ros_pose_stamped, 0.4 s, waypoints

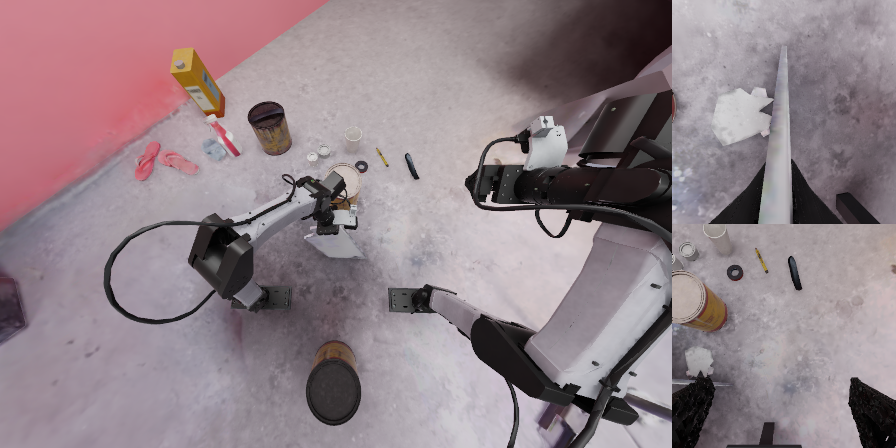R 270 -323 541, 54 -1 -84, 0 -100 1, 94. L 231 20 250, -23 -28 -93, -97 3 23, 10. Camera 64 0 907, 29 2 -96, 2 -100 -2
right_pose: {position: {x: 0.2704, y: -0.3227, z: 0.5410}, orientation: {x: 0.960, y: 0.001, z: 0.281, w: 0.007}}
right_gripper: {position: 0.0936}
left_pose: {position: {x: 0.2312, y: 0.0198, z: 0.2498}, orientation: {x: 0.698, y: -0.692, z: 0.018, w: 0.185}}
left_gripper: {position: 0.0098}

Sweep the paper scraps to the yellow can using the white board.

right_pose: {position: {x: 0.2703, y: -0.3226, z: 0.5411}, orientation: {x: 0.960, y: 0.002, z: 0.281, w: 0.007}}
right_gripper: {position: 0.0940}
left_pose: {position: {x: 0.2674, y: 0.0277, z: 0.2477}, orientation: {x: 0.743, y: -0.637, z: 0.015, w: 0.207}}
left_gripper: {position: 0.0000}
